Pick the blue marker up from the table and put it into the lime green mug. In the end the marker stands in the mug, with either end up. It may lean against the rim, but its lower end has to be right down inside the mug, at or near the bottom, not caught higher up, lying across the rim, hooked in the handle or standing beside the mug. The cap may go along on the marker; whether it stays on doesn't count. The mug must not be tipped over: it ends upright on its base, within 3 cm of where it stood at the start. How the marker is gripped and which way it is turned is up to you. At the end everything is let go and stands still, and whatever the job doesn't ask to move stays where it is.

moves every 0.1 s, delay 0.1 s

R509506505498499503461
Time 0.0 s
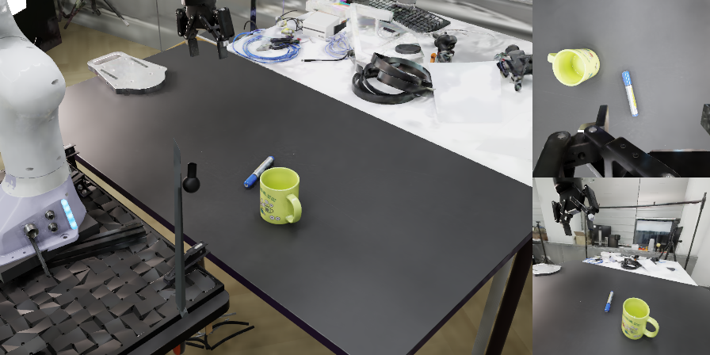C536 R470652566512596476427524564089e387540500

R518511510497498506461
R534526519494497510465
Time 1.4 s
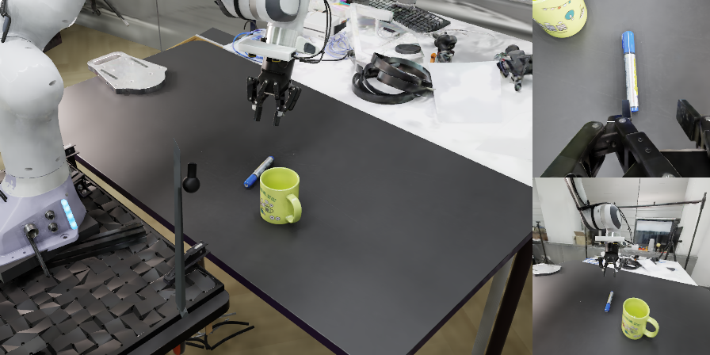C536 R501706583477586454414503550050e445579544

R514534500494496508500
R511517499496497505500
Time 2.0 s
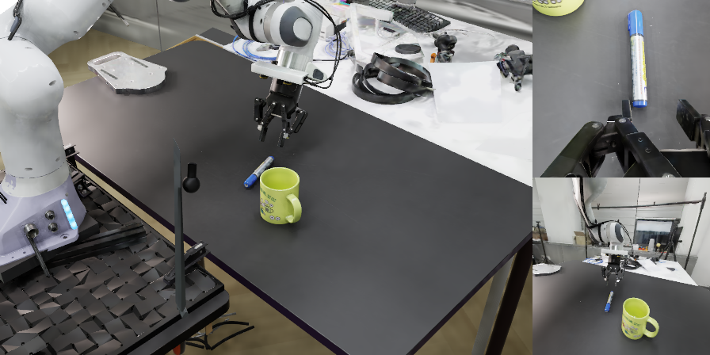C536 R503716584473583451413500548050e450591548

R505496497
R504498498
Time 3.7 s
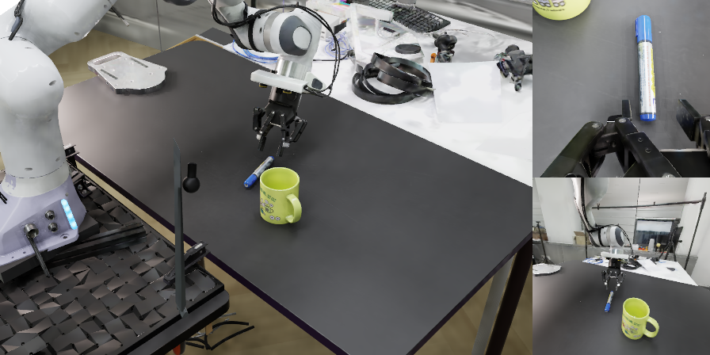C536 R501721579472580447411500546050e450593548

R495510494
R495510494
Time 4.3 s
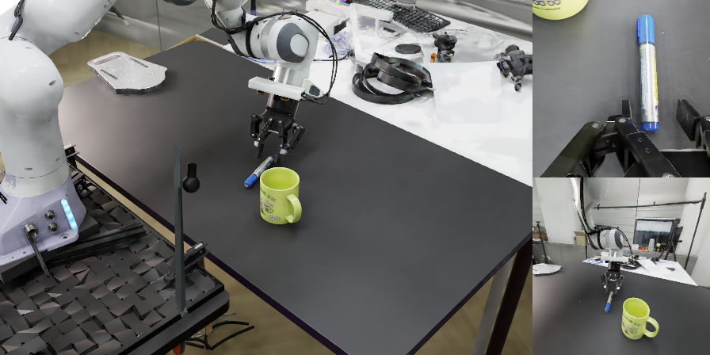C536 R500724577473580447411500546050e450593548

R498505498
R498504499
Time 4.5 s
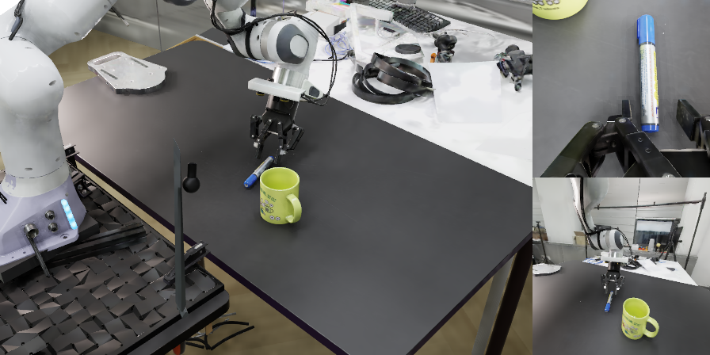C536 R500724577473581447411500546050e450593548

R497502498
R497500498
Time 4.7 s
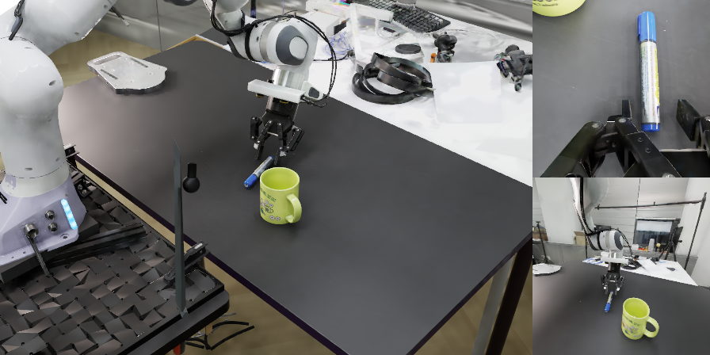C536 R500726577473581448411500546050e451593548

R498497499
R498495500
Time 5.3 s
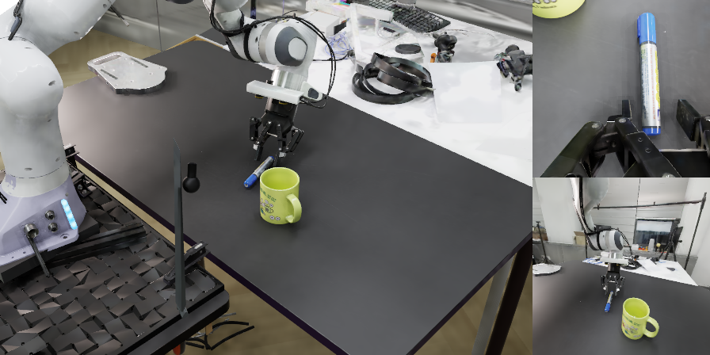C536 R500725576474582449411500546050e450592547

hold
hold
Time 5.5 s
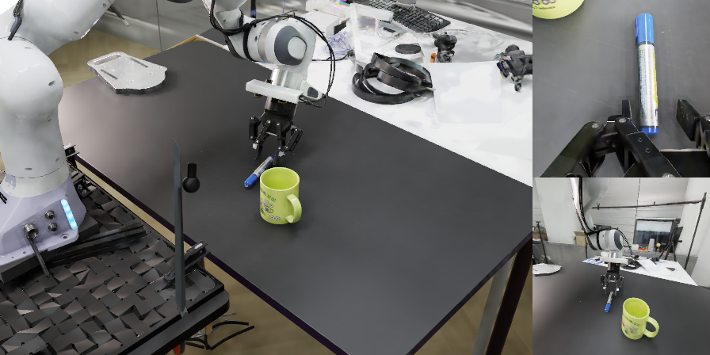C536 R499725576473582449411500547050e450592547

hold
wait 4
R501501500500499500460
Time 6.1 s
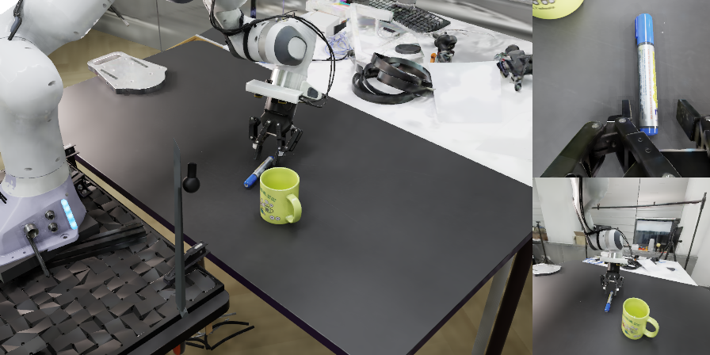C536 R499725576473582449412500547050e450592547

R501501500500499500460
R500501500500500500460
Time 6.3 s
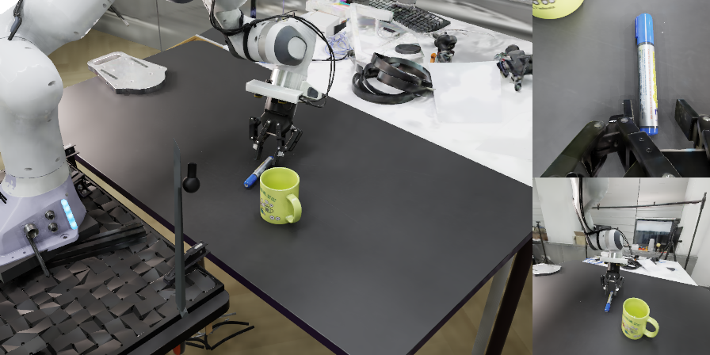C536 R499725576474582449411500546038e450592547

R500501500500500500463
R500501500500500500472
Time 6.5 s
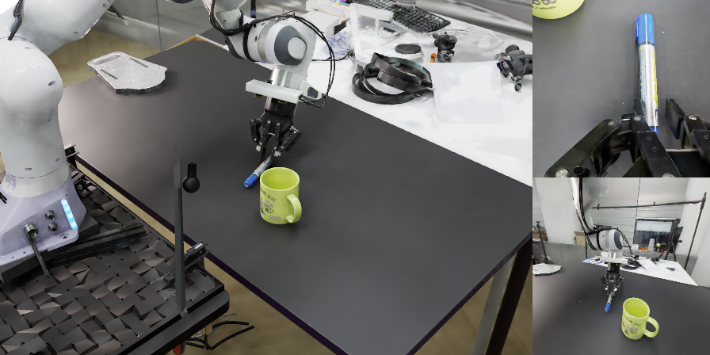C536 R499725576474582449411500546019e450592547

R500501500500500500481
R500501500500500500483
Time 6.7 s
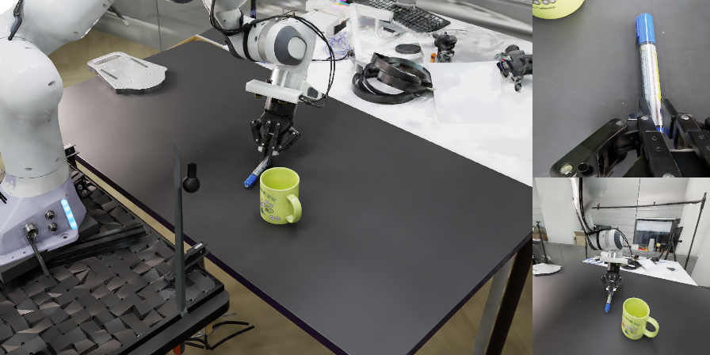C536 R499725576474582449411500546018e450592547

R500501500500500500483
R500501500500500500483
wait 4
R500495500501500500490
R500490500502499500490
R499474500508497499490
R498459499513495497490
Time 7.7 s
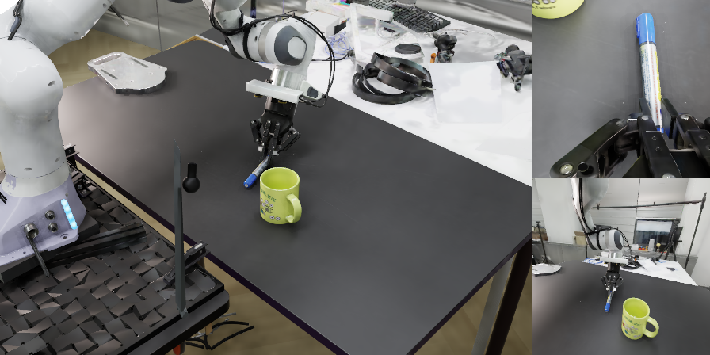C536 R500725577474583450411500546017e450590546

R497436492522492496490
R495417484527490495490
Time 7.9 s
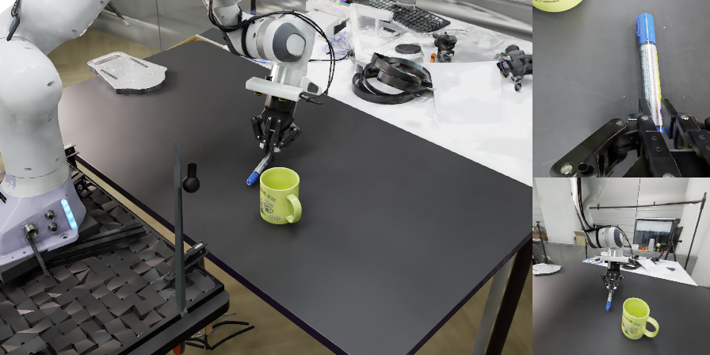C536 R502720579478587457410499543017e449583543

R493409473531489495490
R490408464533489495490
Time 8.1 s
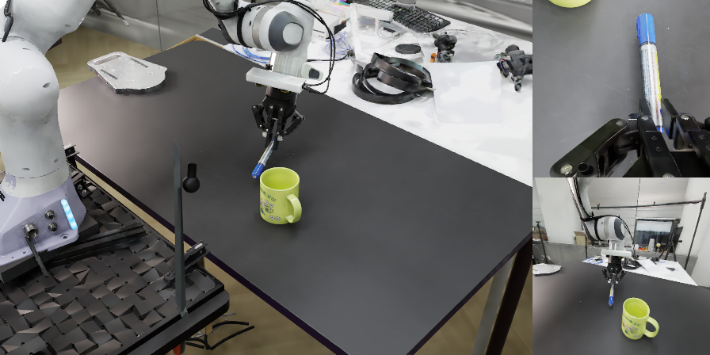C536 R504709578483594469407496538017e445572534

R489417457533488494490
R490426453533488493490
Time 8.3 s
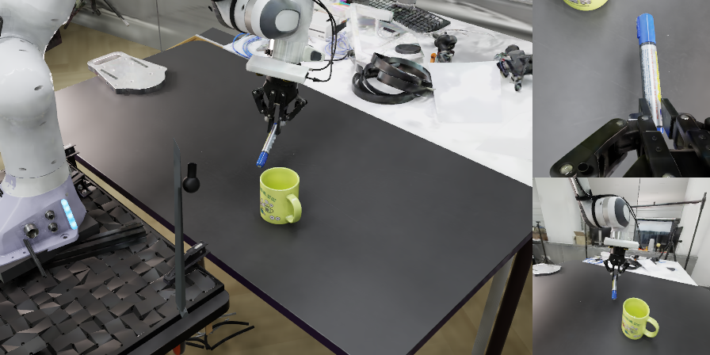C536 R505696573487598485406492532017e438560524

R492438451532488492490
R495445450532488492490
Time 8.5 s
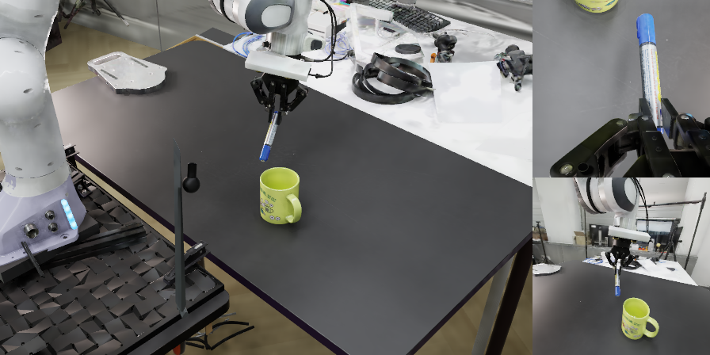C536 R505687567490599502404490525017e429552516

R498454450532488491490
R502460451532487490490
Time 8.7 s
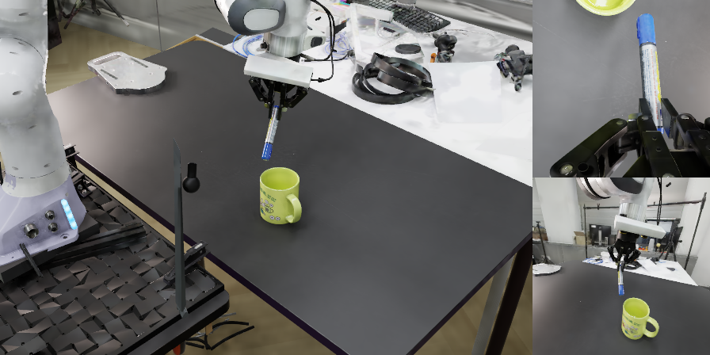C536 R505681559492598518402489519017e422547510

R504469453533487489490
R505476456533487489490
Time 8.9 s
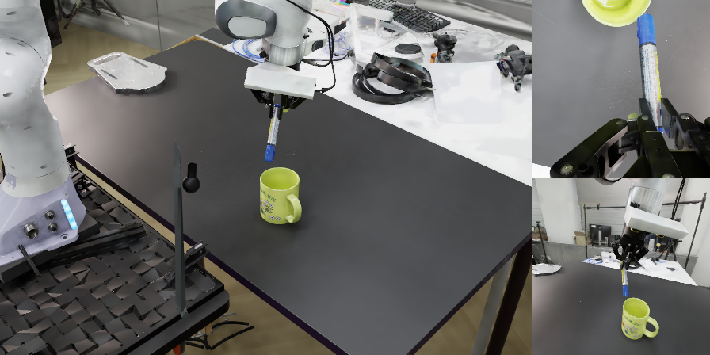C536 R506677551495594533401491512017e417545506

R503484463531488491490
R504488470528489492490
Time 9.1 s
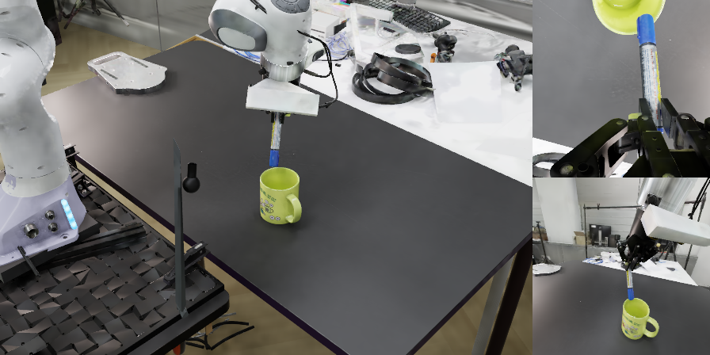C536 R506676544497589546400493506017e416544503

R504490482523491493490
R506493492518492494490
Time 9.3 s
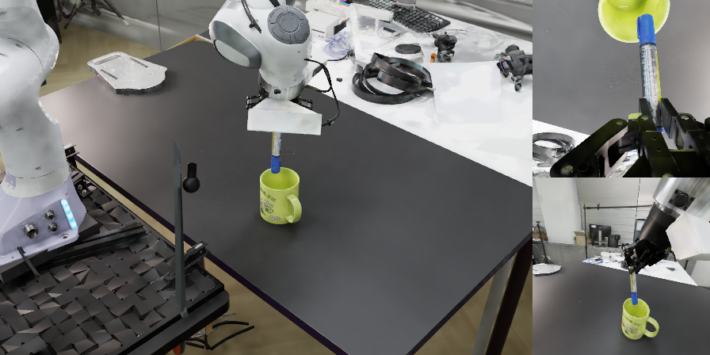C536 R506675538497583556400496501017e417544501

R507494501513494495490
R508493507509496496490
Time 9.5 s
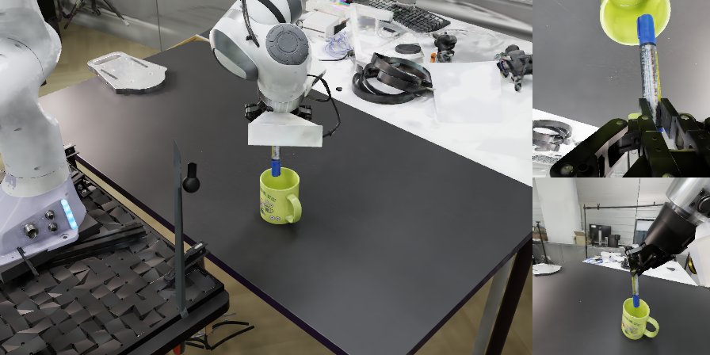C536 R505676536497580560400497498017e418545500

R509491509507498497490
R510490509506498497490
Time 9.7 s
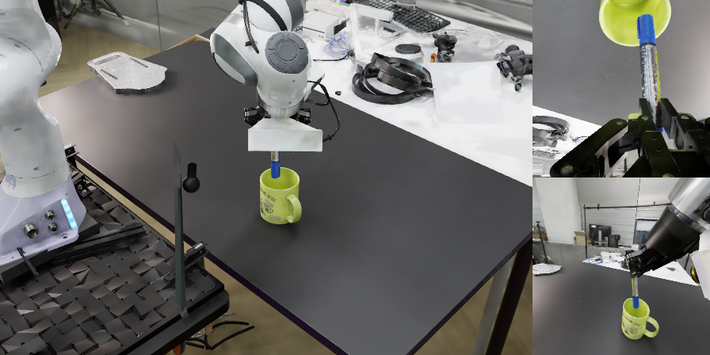C536 R505676536497579561400498497017e418545500

R510489509506499498490
R510489509506499498490
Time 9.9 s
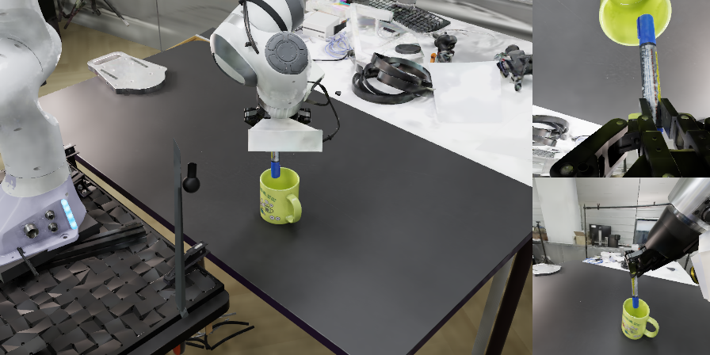C536 R505676537497579562400498497017e418545500

R510491506504499498490
R507495503503499499490
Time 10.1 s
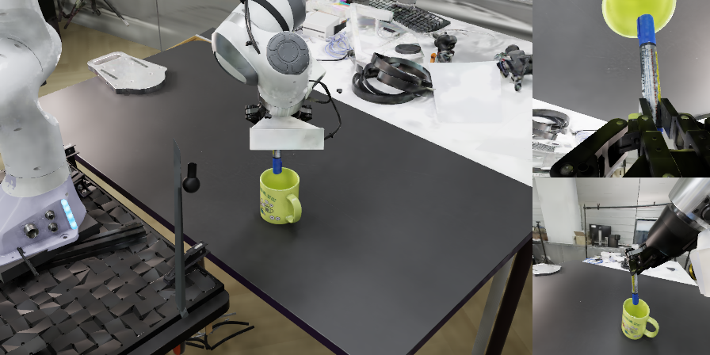C536 R506674538497577564400499496017e418545500

R504499501
hold
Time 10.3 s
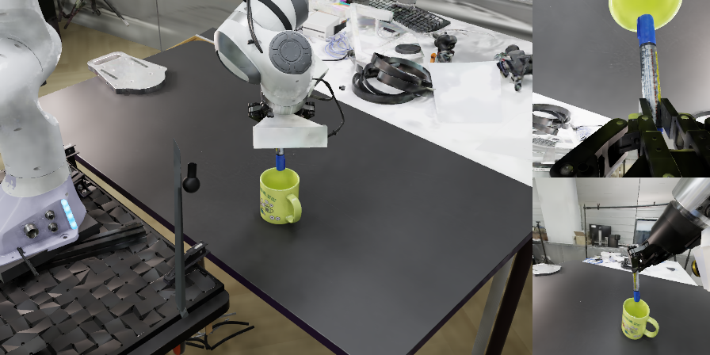C536 R507673538497576565400500496017e419545499

R500502500
hold
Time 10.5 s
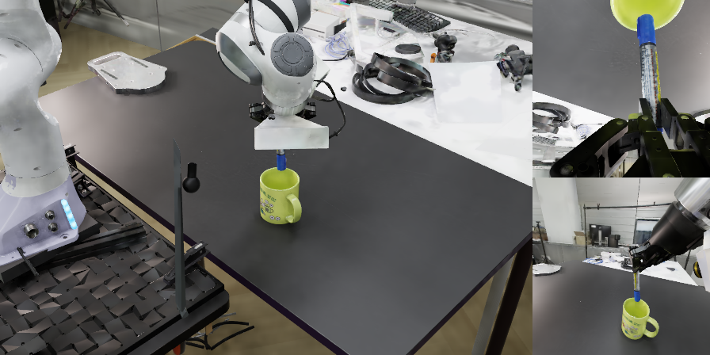C536 R507674538497576565400500496017e420545499

hold
hold
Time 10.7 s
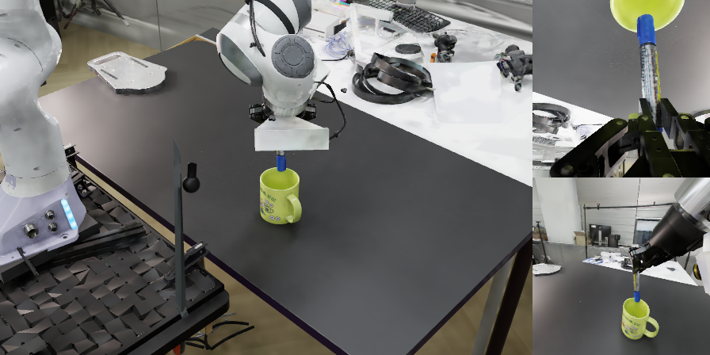C536 R507674538497576565400500496017e420546499

hold
R499510500
R499521498
R499538496
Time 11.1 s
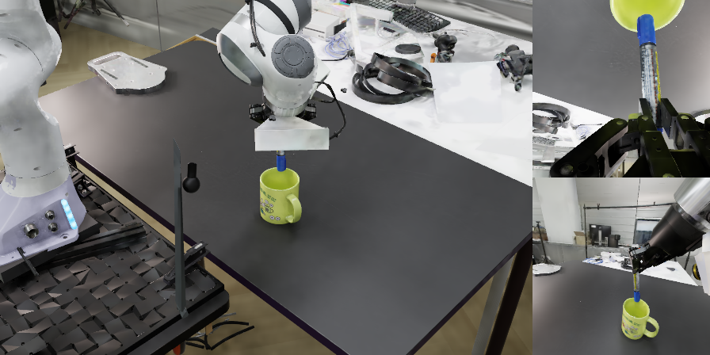C536 R507675538497576565400499495017e421546499

R500554494
R501559493
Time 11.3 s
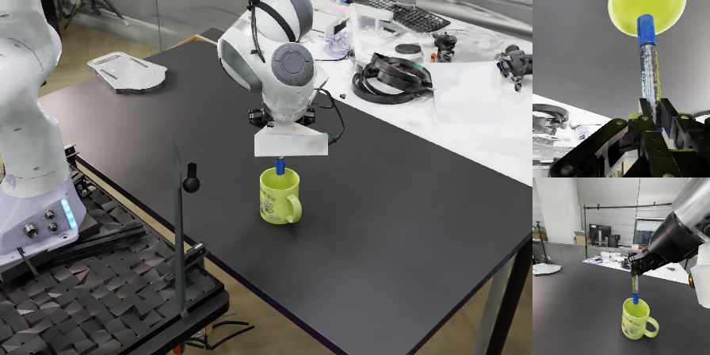C536 R507680538497575566400500495017e424547499

R502558493
R504546494
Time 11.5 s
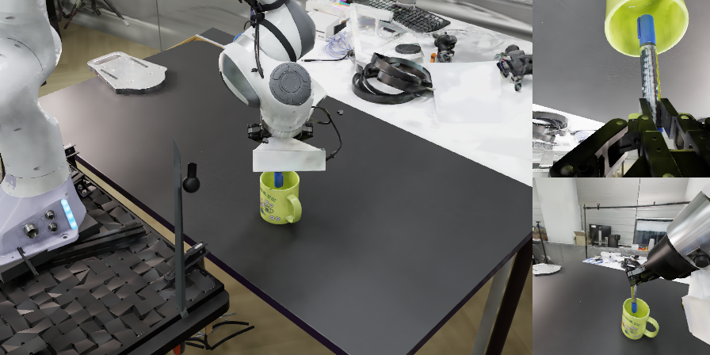C536 R506689537496575566400499495017e430550498

R506536495
R507524496
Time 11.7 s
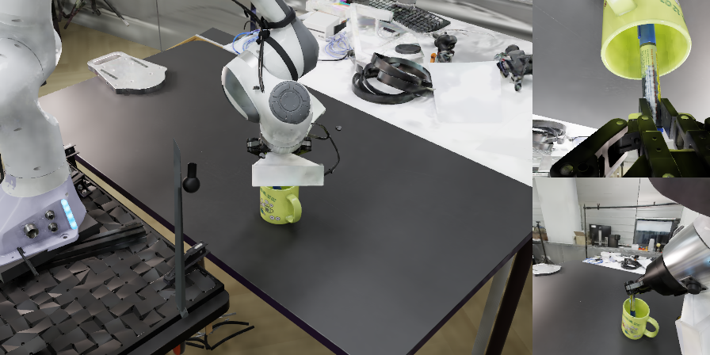C536 R506695537496575566400498495017e434553497

R506517497498501498490
R505510497498501498490
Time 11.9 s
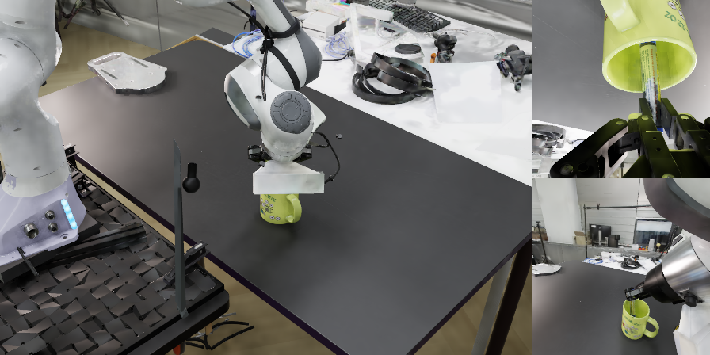C536 R506697536496575566400498495017e437554497

R504506498498501498490
R503504498
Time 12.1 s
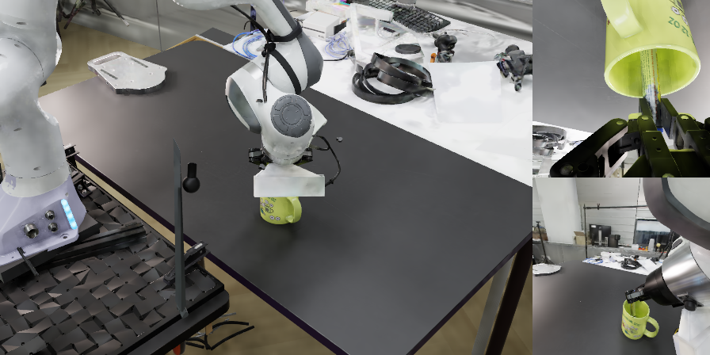C536 R506698536496575566400499496017e438555497

R503503498
R502503498
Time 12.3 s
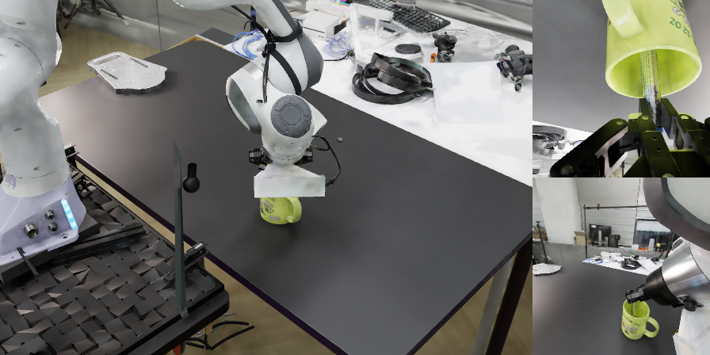C536 R507698536496575566400499496017e438555497

R502503498
R501503499
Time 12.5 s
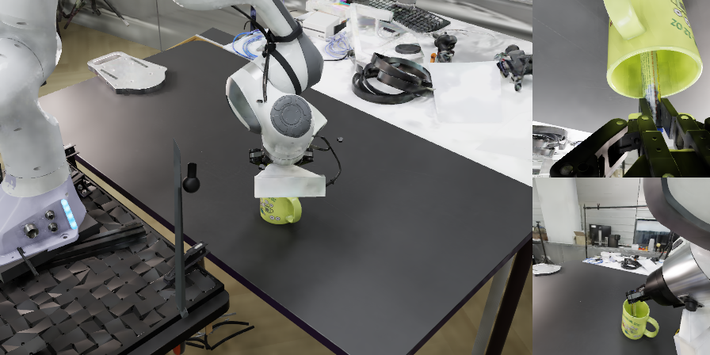C536 R507698536497576565400500496017e438555497

R500502500
R499502501
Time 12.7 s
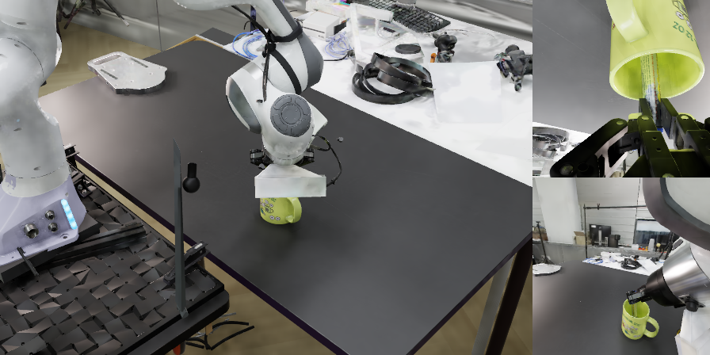C536 R508699536498576565400500496017e438555497

R498501501
hold
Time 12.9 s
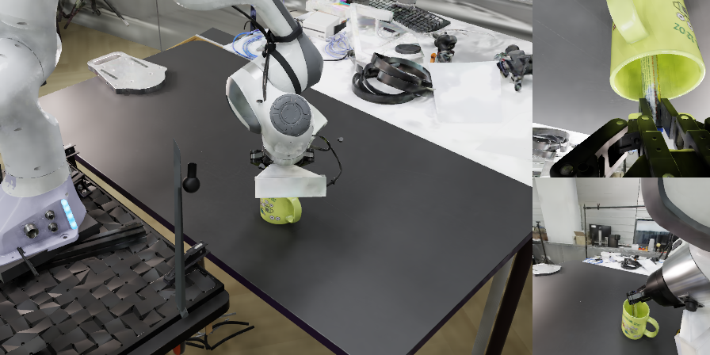C536 R508699536498576565400500496017e438555497

hold
hold
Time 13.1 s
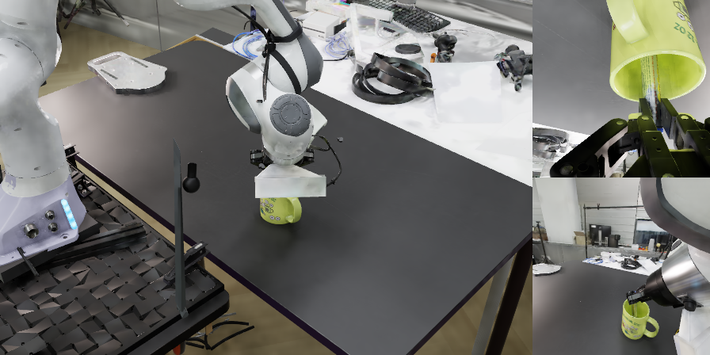C536 R507699536497576565400500496017e438555497

hold
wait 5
R500498499500500500540
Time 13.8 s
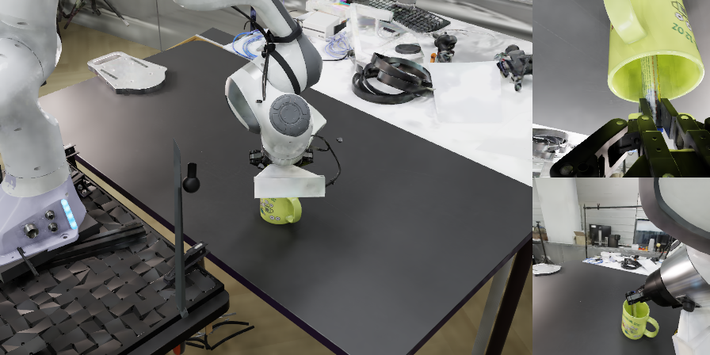C536 R507699536497576565400500496017e438555497

R500498499500500500540
R500496498500500500540
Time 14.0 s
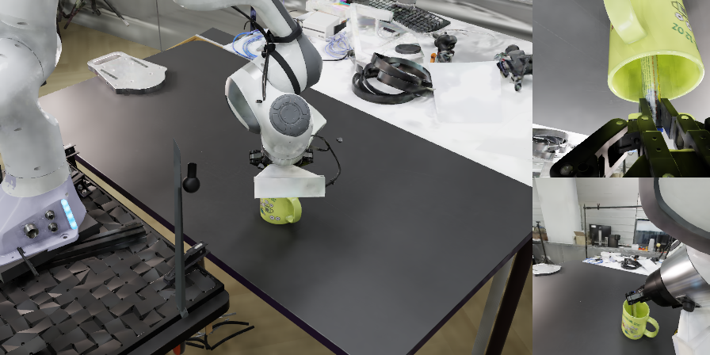C536 R507699536497576565400500496026e438555497

R500494497500500500540
R500483492500500500540
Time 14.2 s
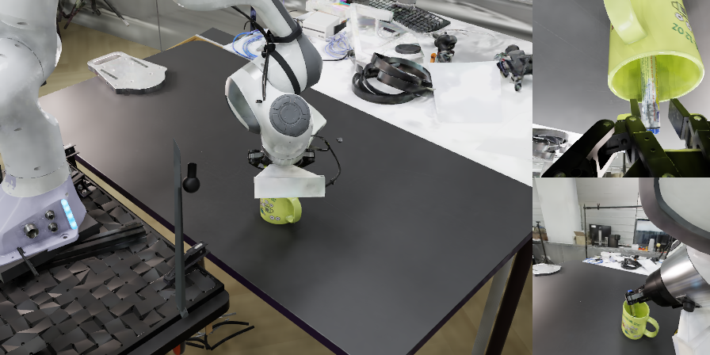C536 R507699536498576565400500496044e438555497

R500473488500500500540
R500459482500499500536
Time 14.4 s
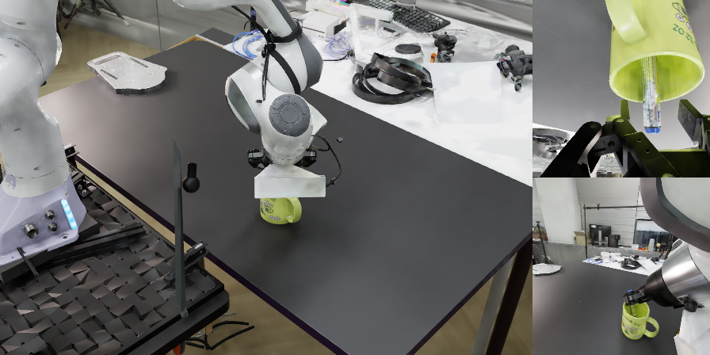C536 R508698535499576564400501497061e437554497

R496448478500499501527
R493447476500499503518
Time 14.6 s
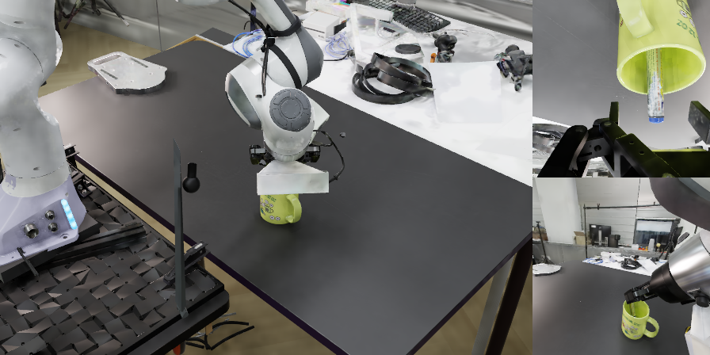C536 R510692532500576565400503496079e433552496

R491449477500500503509
R489462482499500504500
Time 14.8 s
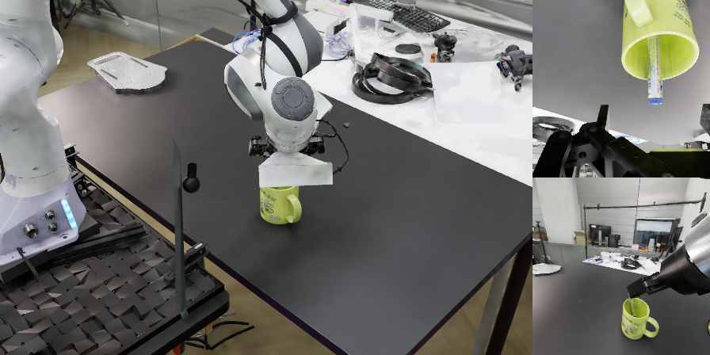C536 R510685529500576565400503497089e429550496

R488473487499499504500
R488485493499499504500
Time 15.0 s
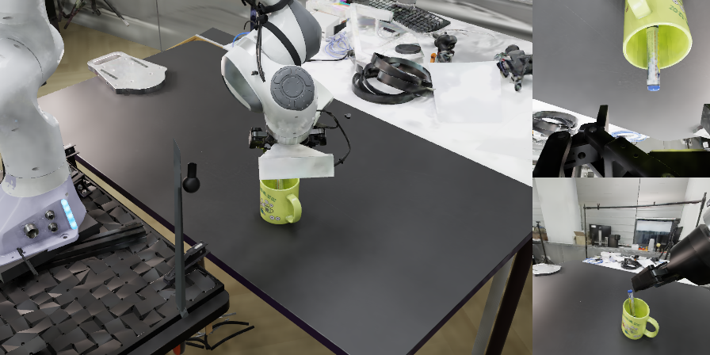C536 R510680527501576565400504497089e425548496

R489492496499499504500
R490496496499499505500
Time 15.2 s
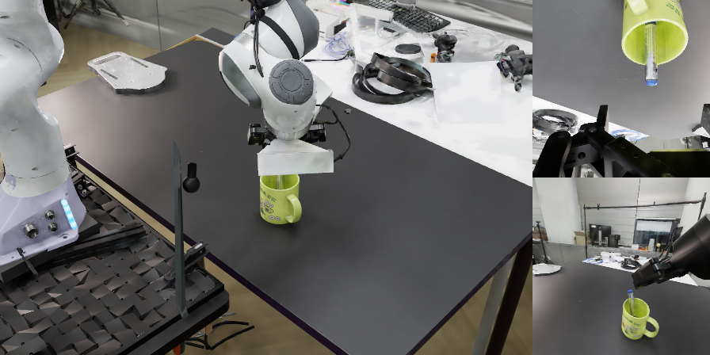C536 R510679527501576565400504497089e424547496

R491496496499499505500
R492496497500499504500
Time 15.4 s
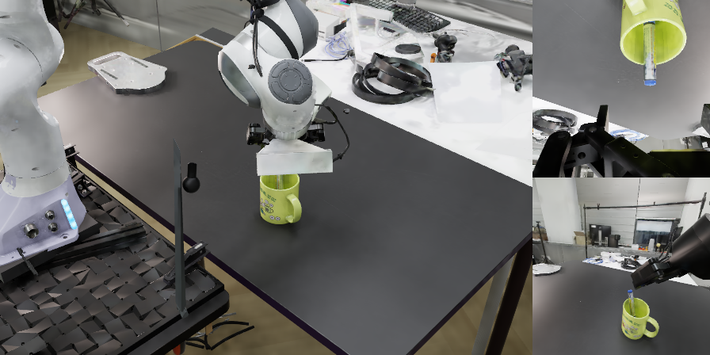C536 R509679527501576565400504497089e424547496

R492496497500499504500
R494496497500499503500
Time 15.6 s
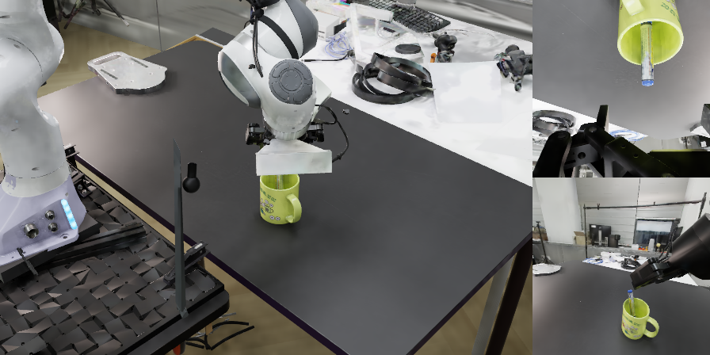C536 R508679527499576565400502496089e423547496

R497496498
R499497499
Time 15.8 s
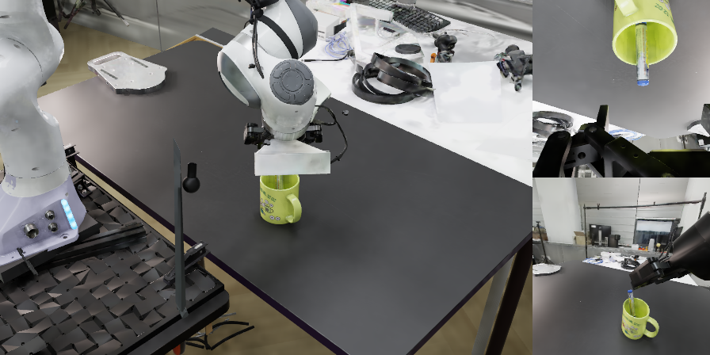C536 R507679526498576565400500496089e423547496

R501498501
hold
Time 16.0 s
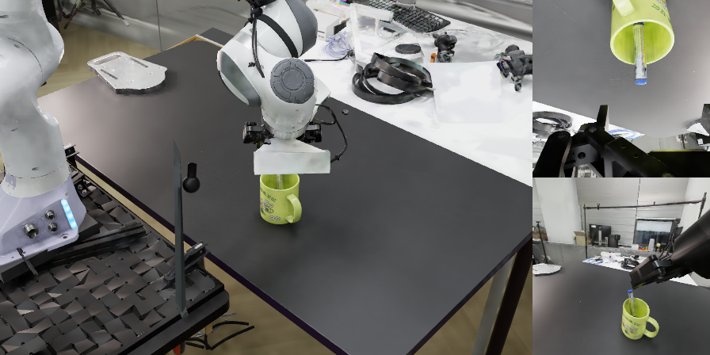C536 R507678526497576565400500496089e423547496

R501501502
R501501501
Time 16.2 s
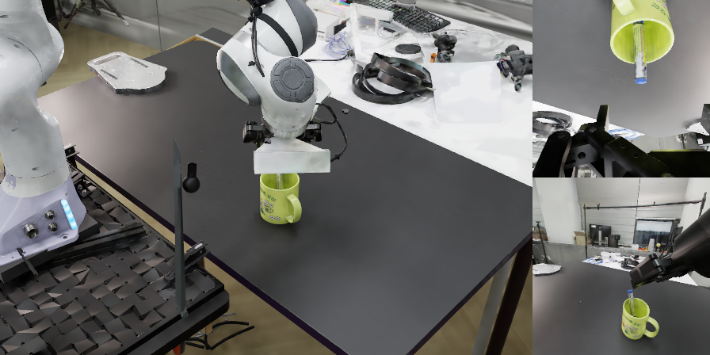C536 R507678526497576565400500496089e422547496

hold
hold
